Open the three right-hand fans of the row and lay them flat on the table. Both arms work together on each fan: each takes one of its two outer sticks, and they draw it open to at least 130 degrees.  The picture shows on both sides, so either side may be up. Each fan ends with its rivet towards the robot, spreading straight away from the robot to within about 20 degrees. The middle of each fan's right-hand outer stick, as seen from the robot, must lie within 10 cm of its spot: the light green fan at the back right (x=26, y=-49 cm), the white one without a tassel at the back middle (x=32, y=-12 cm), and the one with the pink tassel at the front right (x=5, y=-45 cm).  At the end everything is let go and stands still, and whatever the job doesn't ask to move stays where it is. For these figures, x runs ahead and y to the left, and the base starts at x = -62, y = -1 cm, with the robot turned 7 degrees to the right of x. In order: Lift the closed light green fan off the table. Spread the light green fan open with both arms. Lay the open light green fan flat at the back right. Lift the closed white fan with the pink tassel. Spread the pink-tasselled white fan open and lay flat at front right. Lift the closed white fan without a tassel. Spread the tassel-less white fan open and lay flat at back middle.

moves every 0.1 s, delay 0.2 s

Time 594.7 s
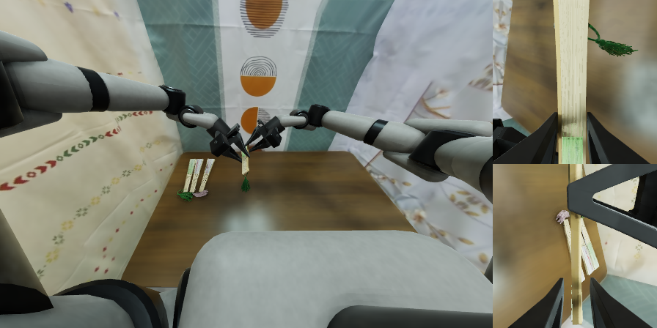C545 R504580348423560478436428526023e598541297 L504576330564572475423560478025e436507281

R501499500500499500477
R500499501500500500489
R500499501500500500491
R500498501500500501491
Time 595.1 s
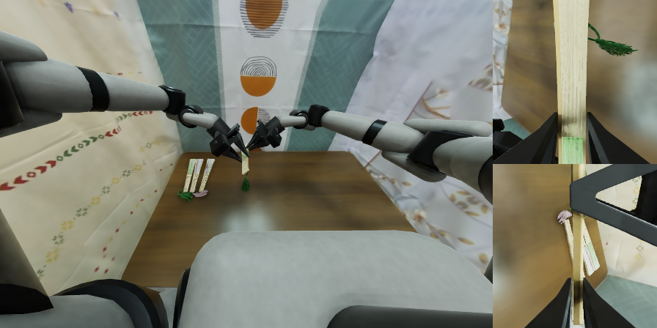C545 R504580348424561478435428525009e598542298 L504576330564572475423560478025e436507281

R500498501500500500491
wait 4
L500499500500500500517
L500499500500500500517
L499499500500500500516
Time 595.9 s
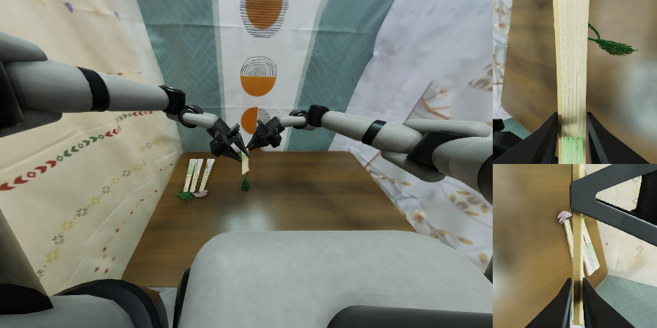C545 R504580348424560478436428525009e597542298 L504576330564572475423560477026e436507281

L500499500
hold
hold
hold
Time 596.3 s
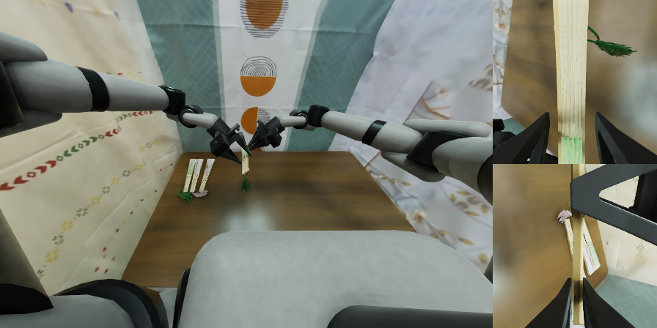C545 R505580348424561478435428526009e598542298 L504576330564572475423560477040e436507281

L495493502499500499500
R501498500 L490486505499499497500
R503498499496502505491 L487487511497496492500
R505498498493504509491 L487490515494494487500
R507501497491505512491 L490497515491492484500
R507505496490505511491 L492503513490492483500
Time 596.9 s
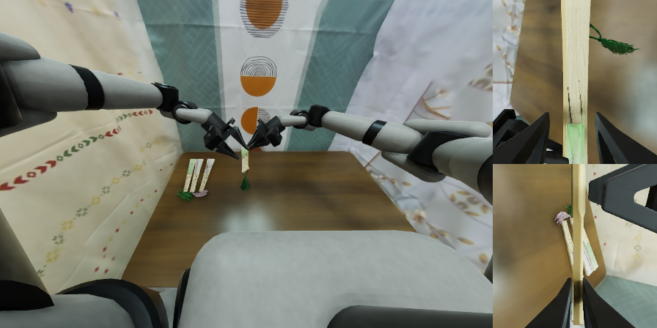C545 R504579348421557477439426528009e598542297 L501571332571566474429566474040e436508281

R505503496490505511491 L498506510490492483500
R505501497491505511491 L500508509490490484500
R504502495491505512491 L500509506490489485500
R503502494490505512491 L499509507491489485500e487526498
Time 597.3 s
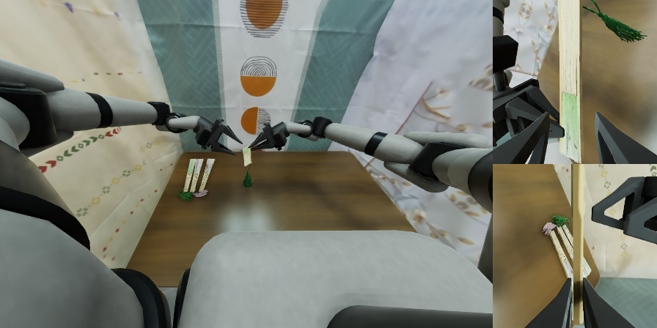C545 R506580347412541477452423542009e601547295 L498572337586545477449575458040e434517285

R503503494490505511491 L498509507491487486484e484525494
R502501493491505511491 L498513503490487486484
R500501491490504511491 L497514501490486487490
R500502490490504511491 L497512502492485488500
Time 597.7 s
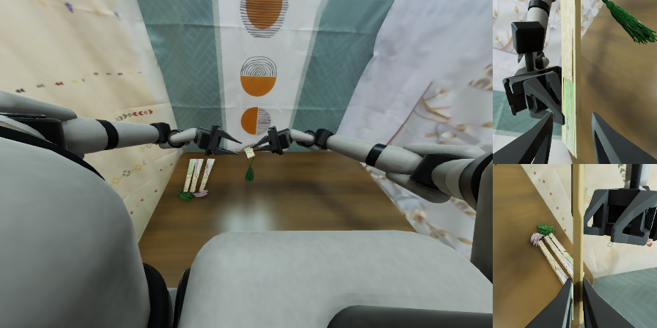C545 R508580347405524480469422555009e603552292 L499574340596524487473578443029e430525284

R500501490491504511491 L497510500493485490500
R500500491491504510491 L496510500494487491500
R500501493493503508491 L497508499495490494500
R499501495496501504491 L500507499497494497500
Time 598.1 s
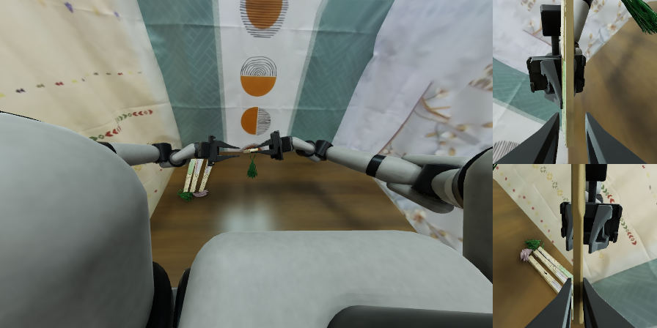C545 R508579344402508484484426565009e604555289 L498577340600507504498574432023e426531281

R500500496 L503503500499497498500
R500498496 L504502501499498498500
R500499496499500501491 L505503500499498498500
R500499496 L505502501500497499500
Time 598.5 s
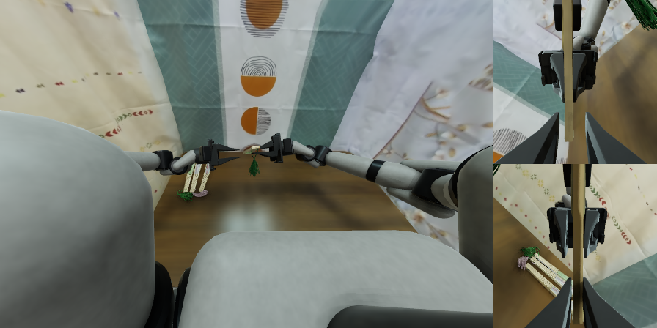C545 R508579343401502486489428569009e605557288 L498579340599502512507571430023e424532279

R500500497 L503502500
R499501498
R499501498
R499501498
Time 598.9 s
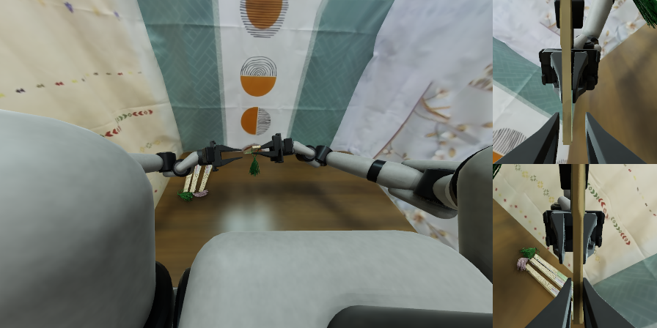C545 R508579343401502486489429569009e605557288 L500579341599500514510571430023e424533279

hold
hold
hold
hold
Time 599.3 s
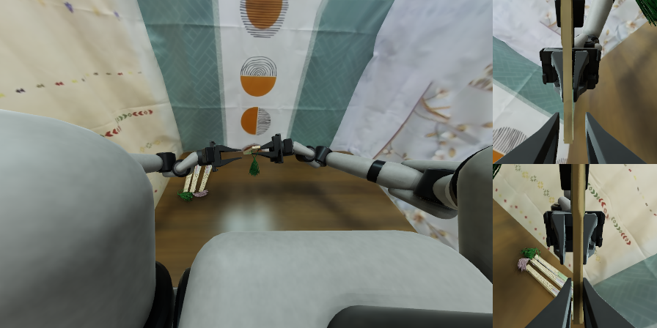C545 R508579343401502486489429569009e605557288 L500580341599501514510571430023e424533279

hold
L503498500
L506497501500501499500
L506496501
L506496501
L505496501
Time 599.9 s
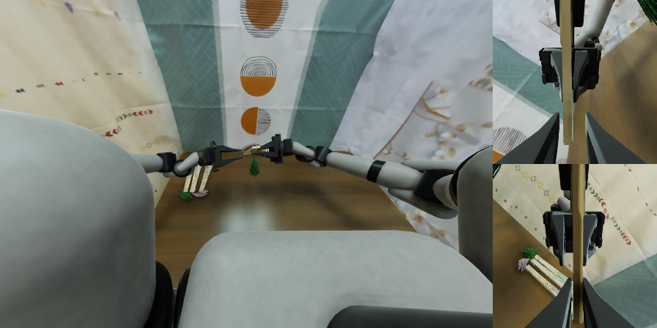C545 R508579343401502486489429570009e605557288 L501579341599500514510571430023e424533279

L505496501
L506496500
L505496501
L504496501
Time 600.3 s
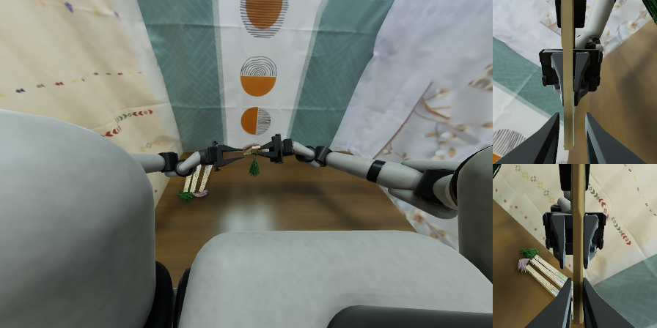C545 R508579343401502486489429570009e605557288 L502579341599500514510571430023e424533279

L503496501
L502497501e498502499
L502497500500500499478e498503499
L501499499499500499478
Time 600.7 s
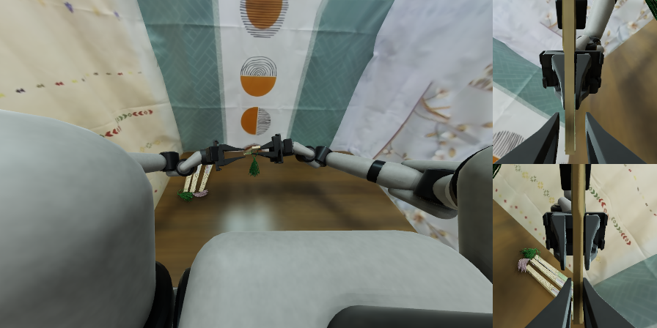C545 R508579343401502486489429569009e605557288 L503578341599500514510571431023e424533279

L499502499499500500489
L499499501500500500492
L500498501500500500492
L500499500500500500492
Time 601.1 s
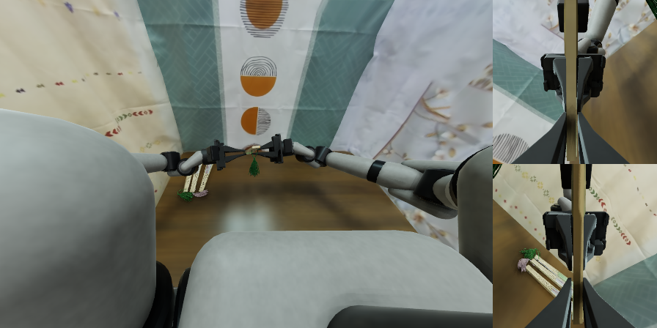C545 R508579343401501486489429570009e605557288 L504578341599499514511571430010e424534279

hold
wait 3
R502503496495500500491 L500496504504500501492
R504508493491500499491 L500492509509500501492
R505512487485500498491 L502487514513500502492
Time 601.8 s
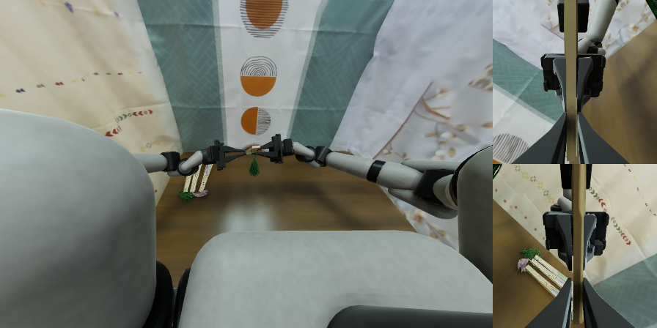C545 R508579342401501486489430571009e606557287 L504578341599499514510572431010e424534279

R507516484482500497491 L501486517515499502492
R508519480480500497490 L501483520517499503492
R508518479481500496486 L501482520517499503492e498507502
R508517477480499496483 L501481519517498502492e496510500
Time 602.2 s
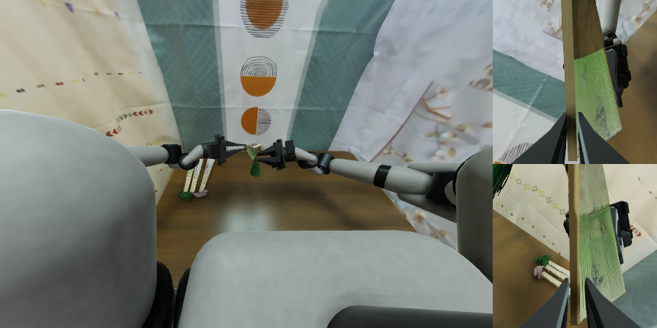C545 R510583338401499487489445583016e608555285 L504574345599499512508582444010e424535281

R508517475480498496480 L501482517516497502492
R508515473480498496476 L501481515517498502492
R508512474481499496473 L501477516518498502492
R509510474481499495469 L502476515518498502491e497510500
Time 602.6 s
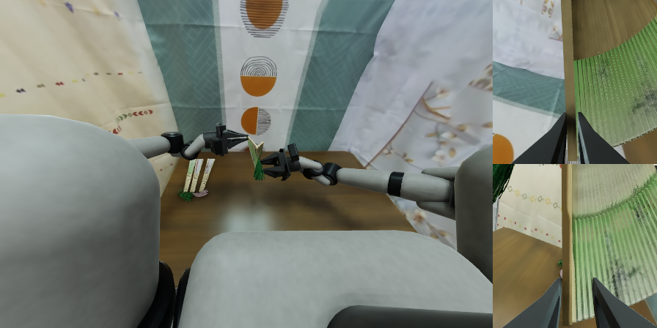C545 R513588330401498488489472595031e612551279 L506566350599499511505594466010e424539281

R509509473480498495466 L502477514517498502491e496514499
R509509471480498496462 L501480512516498502491
R508509470480498496460 L502480509517498502491
R508505472480498496460 L503474510518498501491
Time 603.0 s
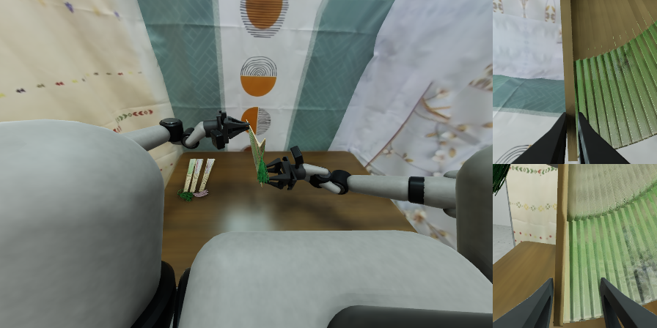C545 R516589323401499489489494599043e616545275 L507559354599499511502599486010e423541281

R508502473480498496460 L503472509518498501491e498512500
R508500472479498496460 L503472507518498501491e498517500
R509502472480498496460 L503478505516498501491
R507504479486498497460 L503485504511499500491
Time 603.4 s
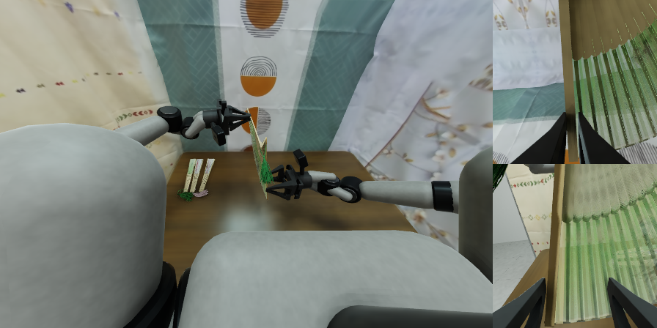C545 R518588314401499489489523597059e619538269 L508550355599500511499599511010e422544282

R505502483489498497460 L502483504510499500491
R504501483488498497460 L501481504511498500491e502516501
R505500482488498498460 L501481504511498500491e503521501
R505503483490498498460 L502487504508498499491
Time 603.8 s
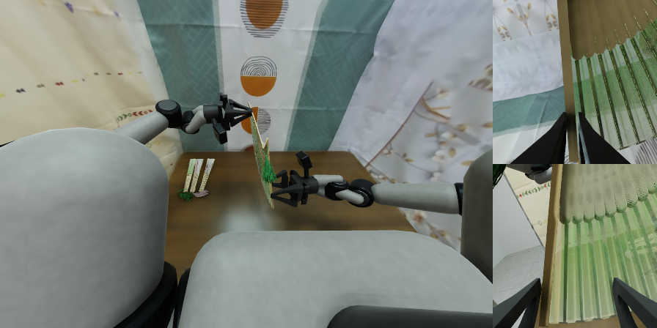C545 R520587309401500489490538592066e620533265 L509547355599500511497597524010e422548282

R504506485492498498460 L502491504505499499491
R503502484490498498460 L501484503509499500491
R504499482487498498460 L501479502512498500491e507518504
R503500484490498498460 L501482502509498500491e506517503
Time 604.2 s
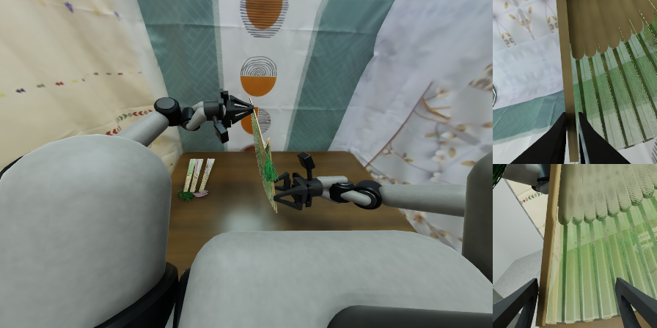C545 R521586306401500489490546588071e620530262 L510545355599500511496595531010e423554282

R503505488494498498460 L501491504503499499491
R501507490496498499460 L500494505
R501506492497498499460 L499491505
R501506492497498499490 L499491505
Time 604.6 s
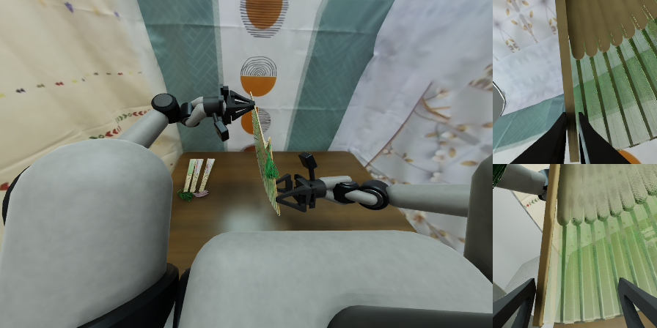C545 R522585304401500489491551585074e621527261 L510543354599500511496593537010e424558282

R500506491497498499490 L499491504
R500505491497498499490 L499491504
R500506491497498499490 L499491505
R501506492497498499490 L499491505
R501506492497498499514 L499491504
R501506491497498499508 L499491505
R500505491497498499507 L499491505
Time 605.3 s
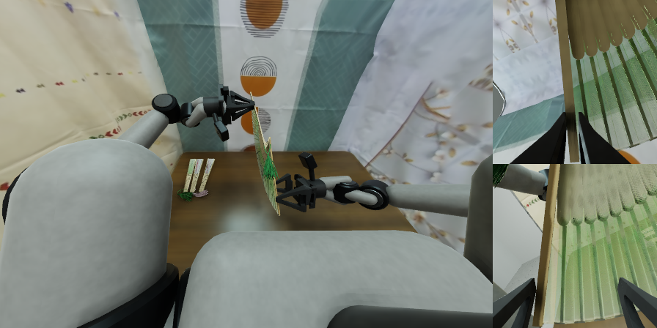C545 R522585304401500489491551585074e621527261 L510543354599500511496593537010e425558282

R501503497 L500494502
R501503498 L500495502
R501503498 L500495502
R504502498 L500496502
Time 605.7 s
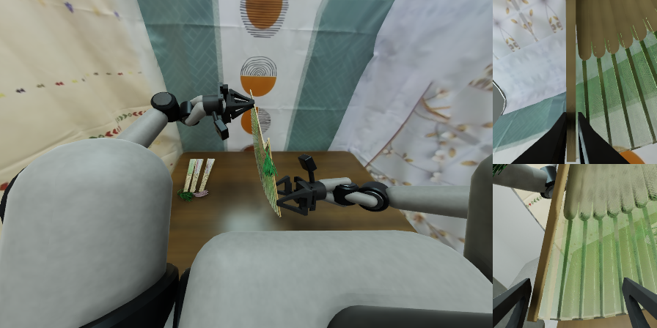C545 R522585303401500488489553584082e621527260 L510542355599500512495592538010e425558282

R508502498 L500496502
R512502498 L500497501
R514503500 L499497502
R511504501 L499497502
R508502497496500498460 L499498502
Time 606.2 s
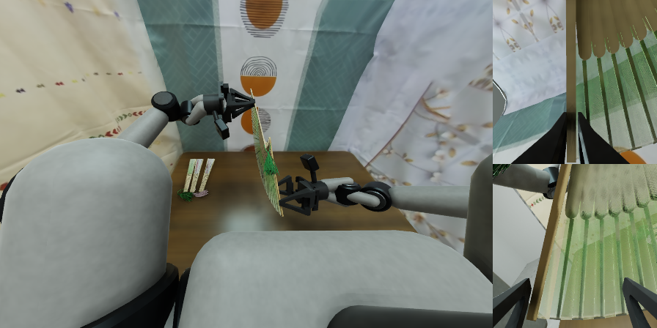C545 R524585302401499487488553584083e621526259 L510541355599500511496592538010e425558283

R507499493493500498460 L498498502
R506499491490501497460 L498498502
R505500489489501498460 L498498501
R504503491492500498460 L499498501
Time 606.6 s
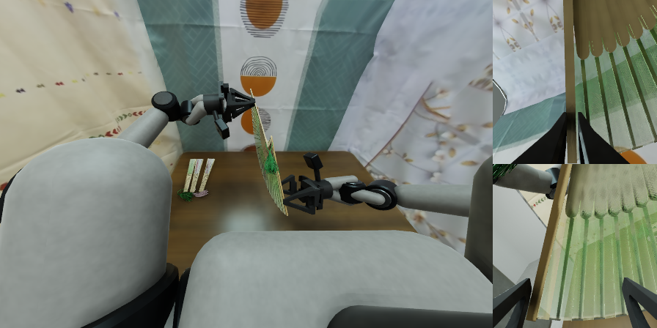C545 R526583302401499486488555582082e621524258 L510541355599499512496592538010e425558283

R504505493494500498490 L499498501
R503506494496500498490 L499498500
R503506494496500498490
R503506495496500498490 L499498500
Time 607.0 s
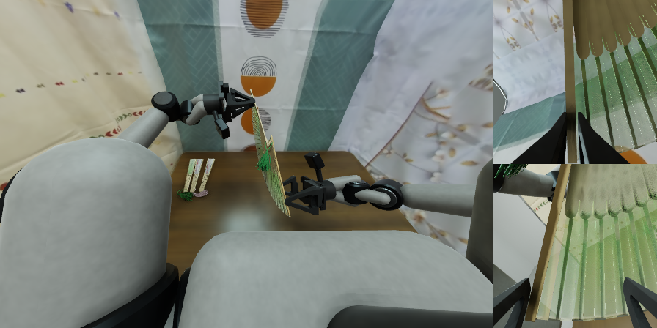C545 R526582300401499487489560579083e621522256 L510541355599499512496592538010e425558283

R503506495496500499490
R503507495496500499490
R503507495496500499490
R503507495496500499490
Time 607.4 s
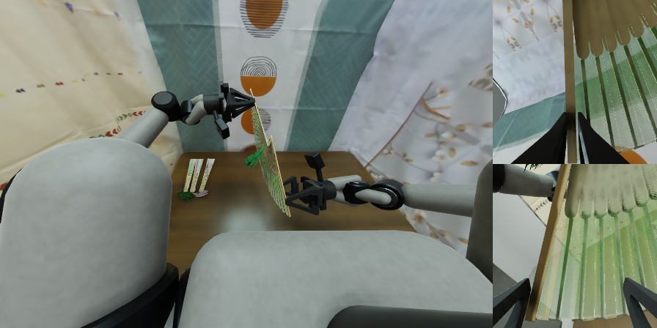C545 R526581300401499487489560579083e621522256 L510541355599499512496592538010e425558283

R502507495496500499490
R503507495496500499490
R503507495496500498490
R503507495496500498490
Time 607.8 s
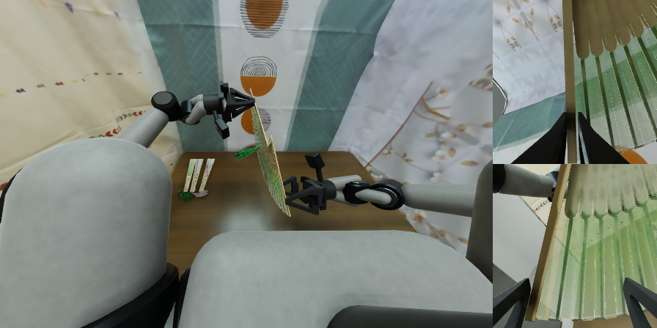C545 R526581300401499487489560579083e621522256 L510541355599499512496592538010e425558283

R502507494496500499490
R502507495496500499490
R503507495496500499490
R503507495497500499490
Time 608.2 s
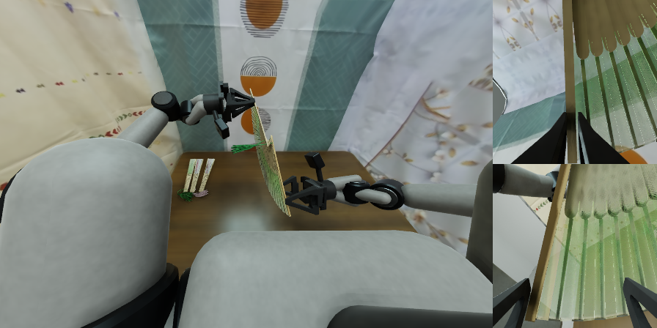C545 R526581300401499487489560579083e621522256 L510541355599499512496592538010e425558283

R503507495496500498490
R503507495496500499490
R503507494497500499490
R503507495497500499490
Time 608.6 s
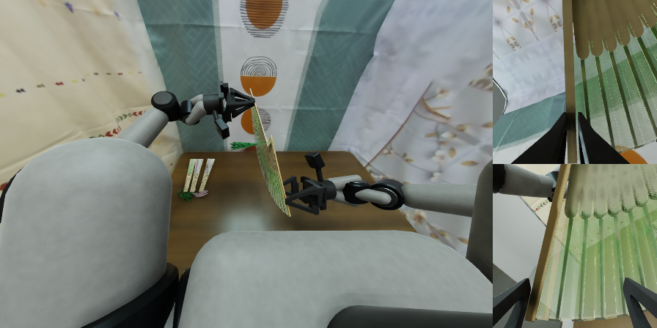C545 R526581300401499487489560579083e621522256 L510541355599499512496592538010e425558283

R503507495497500499490
R503507495496500498490
R503507495496500498490
R502507494496500499490
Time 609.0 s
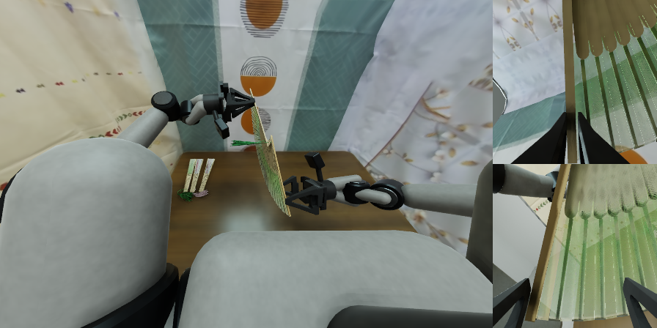C545 R526581300401499487489560579083e621522256 L510541355599499512496592538010e425558283

R503507495497500499490
R503507495497500498490
R503507495497500499490
R503507495497500499490
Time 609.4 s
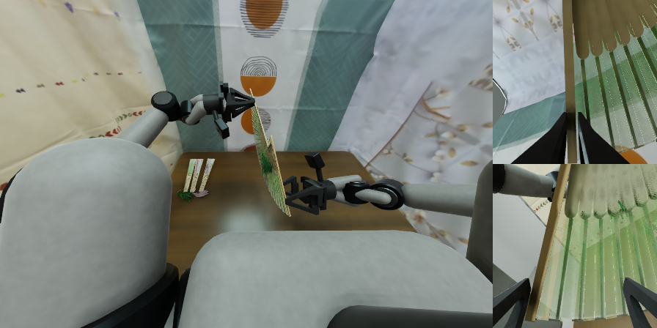C545 R526581300401499487489560579083e621522256 L510541355599499512496592538010e425558283

R503507495497500498490
R503507495497500499490
R503507495497500499490
R502507495497500499490
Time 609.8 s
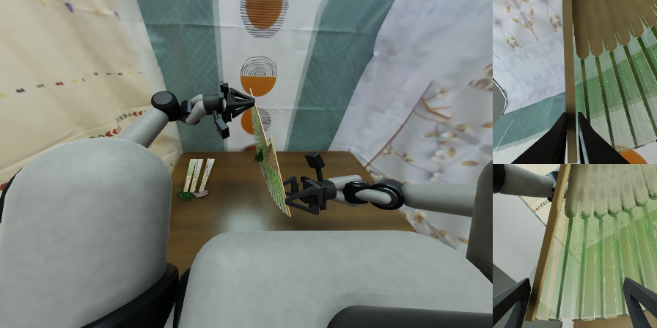C545 R526581300401499487489560579083e621522256 L510541355599499512496592538010e425558283

R502507494497500499490
R503507494497500499490
R503507495497500498490
R503507495497500498490
R503507495497500498490
R503507495497500499490
R502507495497500499490
R502507495497500498490
R502507495496500498490
R502507494497500499490
R503507494497500499490
R501501499498500499514
R499495504500500500507
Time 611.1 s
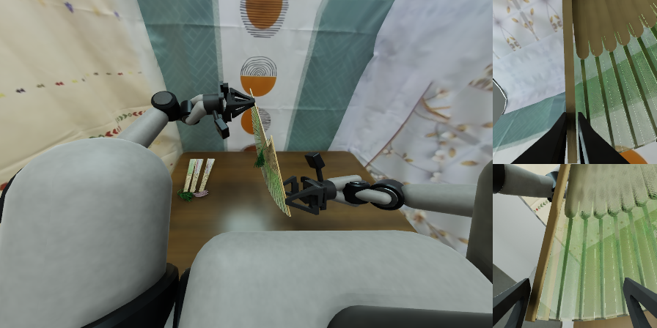C545 R526581300401499487489560579083e621522256 L510541355599499512496592538010e425558283

R499490508500500500507
R499486511
R501486511 L502504496
R502489508 L502504496
